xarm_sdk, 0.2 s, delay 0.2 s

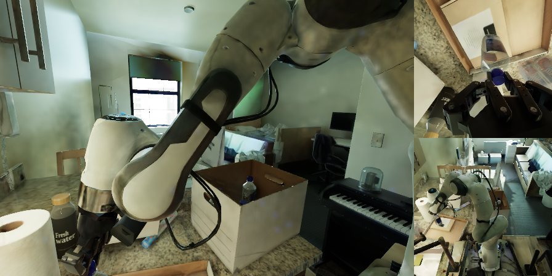R 394 545 200, 13 23 -96, -83 56 3, 30. Camera -14 483 558, 86 -48 -19, -48 -87 3
arm.set_servo_cartesian([394.3, 544.6, 200.1, 178.4, 15.3, -124.4])
arm.set_gripper_position(286)

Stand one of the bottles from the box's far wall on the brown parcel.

arm.set_servo_cartesian([402.6, 549.7, 197.1, 180.4, 15.9, -124.4])
arm.set_gripper_position(0)
